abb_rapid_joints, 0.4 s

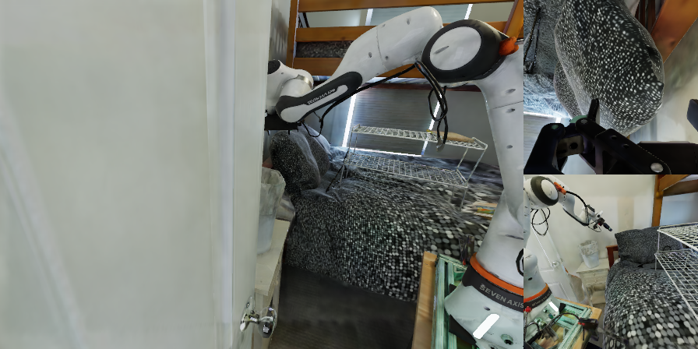R joints -6 25 4 -86 -50 123 79, 753 -168 344, 27 -64 -72, 87 48 -10, 88. Camera 196 638 506, 59 -73 -35, -77 -64 4
MoveAbsJ [-5.9,24.9,3.7,-85.9,-49.6,122.7,79.2], vmax, fine, tool0;
g_MoveTo 88.2;

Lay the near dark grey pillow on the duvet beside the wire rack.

MoveAbsJ [-5.1,44.5,1.5,-62.2,-48.2,114.5,79.8], vmax, fine, tool0;
